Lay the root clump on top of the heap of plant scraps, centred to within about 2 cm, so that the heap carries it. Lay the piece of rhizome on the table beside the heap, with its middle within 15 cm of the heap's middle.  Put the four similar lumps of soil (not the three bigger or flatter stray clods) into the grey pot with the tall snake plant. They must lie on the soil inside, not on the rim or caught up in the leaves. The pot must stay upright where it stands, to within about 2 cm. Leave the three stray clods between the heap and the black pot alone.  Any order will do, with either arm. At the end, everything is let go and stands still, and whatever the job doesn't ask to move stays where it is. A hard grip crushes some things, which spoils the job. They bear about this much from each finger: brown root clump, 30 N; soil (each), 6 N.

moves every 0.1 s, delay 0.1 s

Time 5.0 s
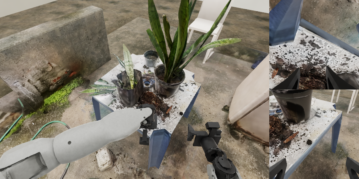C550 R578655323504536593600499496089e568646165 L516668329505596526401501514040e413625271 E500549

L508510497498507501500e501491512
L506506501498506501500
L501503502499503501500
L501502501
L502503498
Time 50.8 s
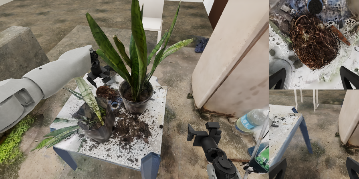C550 R578650327503536593600499497087e571641169 L450654398510599497429505429084e406580299 E500549

R478502504503490490495 L492468522497501493500
R480505505502491490495 L489460523499500493500
R479503506503491490495 L495458518500501492500
R477501507504491490495 L492461513500501493500
R477501507503491489495 L490463507500500493500
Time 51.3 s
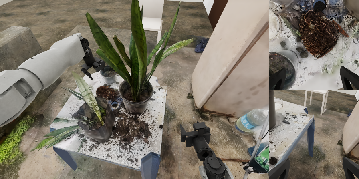C550 R566652330494531595598482512078e579642170 L445638405523597493430512430084e408575302 E500549

R476501507502491489495 L487462503500500494500
R476500507503491489495 L486463500500500494500
R477500508503491489495 L482463493501499495500
R476501508502491489495 L483464487502499495500
R476501508502492489495 L484467483502499496500e467481481
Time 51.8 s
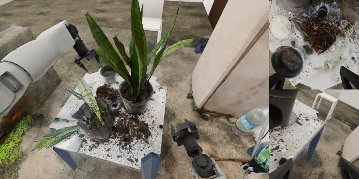C550 R553652332485529594590464526068e588643176 L441621403533594492431519430084e402570299 E500549

R476500509502492489495 L484474476501498498500e463481476
R477500509501492489495 L485474472503497500500
R477500509501492488495 L488476469504498499500
R479498509501492488495 L488485465503498500500
R478499508501492488495 L488491464502497501500
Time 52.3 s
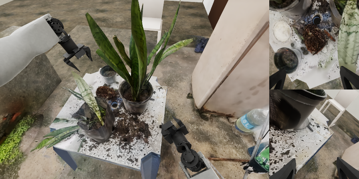C550 R540652335477532592577448537059e594645186 L435610390535593497434522428084e385564286 E500549

R480499509501493488495 L491493462502497501500
R481500509500492488495 L491495462502498501500
R482499509499492489495 L490495462502498501500
R484497509500493488495 L489495463502498501500
R486498508500493488495 L489494463502498501500
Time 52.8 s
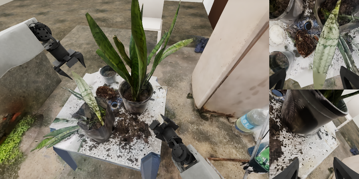C550 R529653338472538588559434547050e601646198 L432608371534594501436524427084e372561270 E500549

R487499507499493488495 L488494463502498501500
R490499508498493488495 L488494463503498501500
R491498508498493488495 L487493463503498501500
R492496508498493488500 L486492463502498500500
R493497507498494488500e507498527 L486492464502498500500
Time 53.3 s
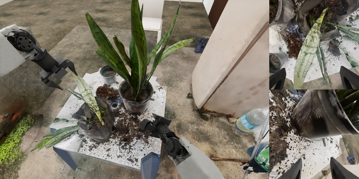C550 R521653340468548582538428557041e607645213 L428605354533594505438526426084e363558253 E500549

R494498507497492487500e507497531 L491495478
R492499505495491485500 L495498492
R492498504493490484500
R499494509495490484500 L502500501
R502493510495490484500e507490540 L502500501
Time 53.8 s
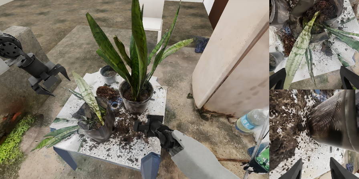C550 R516654339468565570509429570041e612642229 L425603347533594507438526426084e360556244 E500549

R502495508494490484500e501492535 L501499501
R498498503493489486500 L501500501
R494500499491488487500
R498496504493489487500
R501494507493489487500e497489533
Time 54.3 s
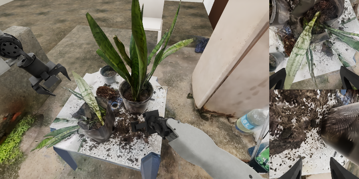C550 R514655338475582552478443579041e614636247 L426603347533594507438527426084e360556245 E500549

R501496505493488487500e495490531
R497499500492488488500
R493500497491487488500
R493499500491486489500
R493498502491486490500
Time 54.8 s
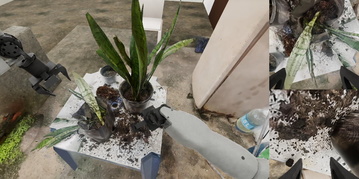C550 R515657337485593533449464578041e612631261 L426603347533594507438527426084e360556245 E500549

R493500500491486491500
R491503498491486491500e494481533
R491506496490486492500e495479534
R493509498489485491500
R494510503490486492500
